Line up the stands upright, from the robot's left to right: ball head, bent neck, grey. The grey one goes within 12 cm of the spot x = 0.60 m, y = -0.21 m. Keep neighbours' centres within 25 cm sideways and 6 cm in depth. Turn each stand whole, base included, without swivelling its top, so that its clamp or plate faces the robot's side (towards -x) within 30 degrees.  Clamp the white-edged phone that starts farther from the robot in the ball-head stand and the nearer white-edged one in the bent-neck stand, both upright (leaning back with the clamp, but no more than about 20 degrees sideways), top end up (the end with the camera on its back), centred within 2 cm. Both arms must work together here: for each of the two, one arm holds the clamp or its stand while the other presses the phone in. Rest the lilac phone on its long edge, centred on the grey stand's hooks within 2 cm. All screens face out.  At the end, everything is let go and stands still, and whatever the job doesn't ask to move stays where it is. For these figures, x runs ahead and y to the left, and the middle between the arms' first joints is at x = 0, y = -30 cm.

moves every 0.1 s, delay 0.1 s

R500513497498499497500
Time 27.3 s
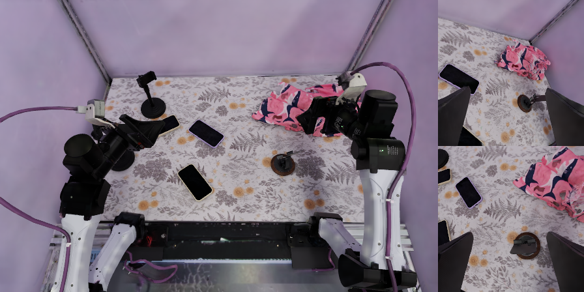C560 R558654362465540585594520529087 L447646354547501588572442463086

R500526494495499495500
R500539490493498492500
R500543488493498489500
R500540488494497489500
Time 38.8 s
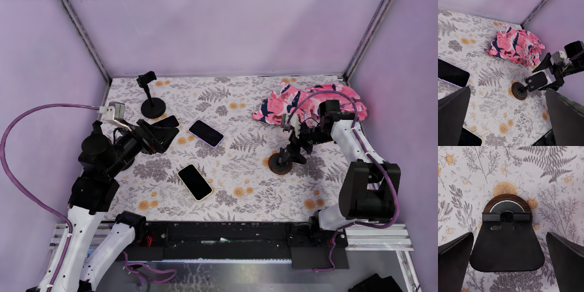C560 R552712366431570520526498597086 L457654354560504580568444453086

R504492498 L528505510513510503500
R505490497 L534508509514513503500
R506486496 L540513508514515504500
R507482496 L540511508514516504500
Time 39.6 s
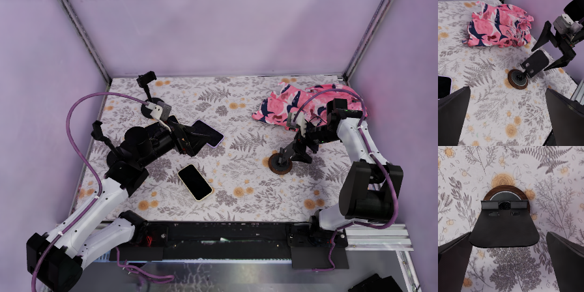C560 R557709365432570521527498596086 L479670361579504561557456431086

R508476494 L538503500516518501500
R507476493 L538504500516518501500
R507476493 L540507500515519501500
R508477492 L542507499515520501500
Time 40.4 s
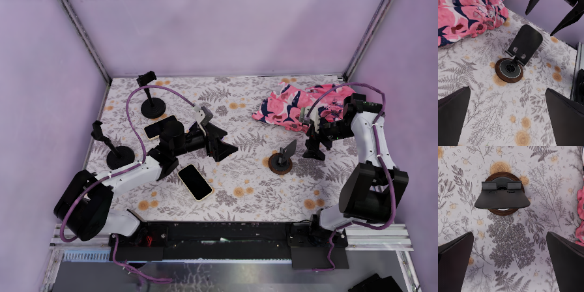C560 R565700364433571523529496596086 L503688363594507532533469411086

R509488492498503502500 L540492500517519498500
R507487493499502502500 L539497500515519499500
R506487495499502502500 L540501500515519500500
R506488495500503502500 L542502501514520500500
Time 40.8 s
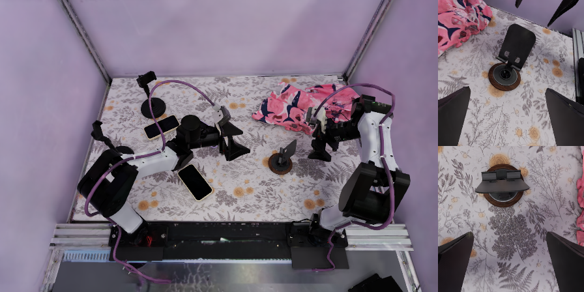C560 R569699362434571525532497595086 L515692365598507516517478404086

R505489496500503502500 L542506501514520501500
R503490496 L542508500513521501500
R502490496500502502500 L541510500512520502500
R501490496 L537511499511519502500
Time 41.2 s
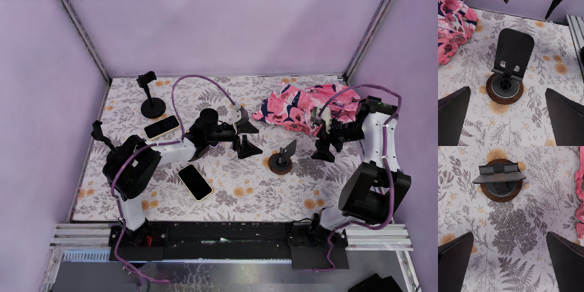C560 R572699361435571527535497594086 L529697367600508499501487401086

R501489496500502502500 L531512497509517503500
R501489496 L525511496507515503500
R500489496 L520507496506513503500
R500489496500501502500 L517505496505511502500
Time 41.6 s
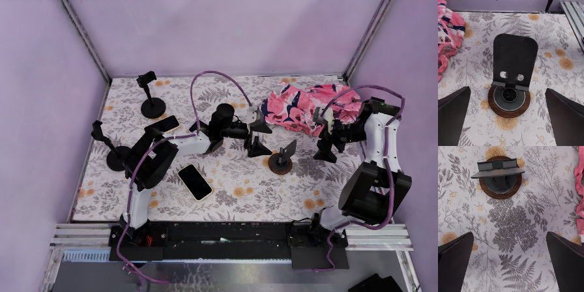C560 R573699361435571528537498593086 L538702368598511486487495401086

R499489497 L514504495504510502500
R499489498501501501500 L512504495503509501500
R498489498 L510503495502508501500
R499489498501501501500 L509502495502507501500
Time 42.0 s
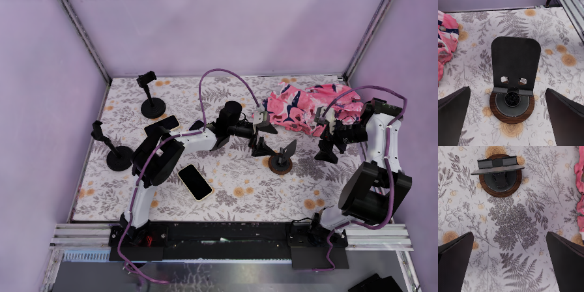C560 R574699360435571528538498593086 L542704369597514480480498402086

R499489498 L510501496502507501500
R500489498501502501500 L510500496502507501500
R499489498 L508499495502506500500
R498489498 L505499494501505500500
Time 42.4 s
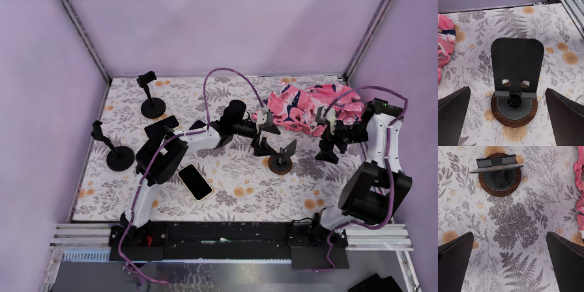C560 R575699360436571529539498592086 L545706369596515477477499403086

R497489498 L503498494501504500500
R497489498 L502496495501504500500
R497489498 L502496495501504500500
R497491498 L503495495501504500500
